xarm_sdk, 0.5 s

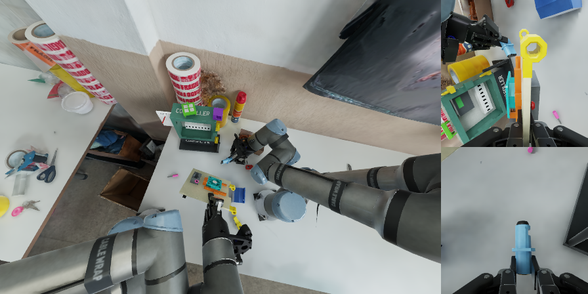R 266 -137 62, -12 54 -83, 98 22 0, 21. L 81 1 245, 72 1 -69, -64 41 -66, 8. Camera 69 6 762, 37 -13 -92, -15 -99 7
right.set_servo_cartesian([265.5, -136.9, 61.7, -179.8, -33.6, 102.4])
right.set_gripper_position(203)
left.set_servo_cartesian([81.1, 1.3, 245.2, -136.6, 17.3, -106.9])
left.set_gripper_position(73)

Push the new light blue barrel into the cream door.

right.set_servo_cartesian([266.1, -136.5, 61.0, -179.8, -33.6, 102.4])
right.set_gripper_position(0)
left.set_servo_cartesian([110.6, 8.1, 219.8, -147.4, 8.6, -85.3])
left.set_gripper_position(0)
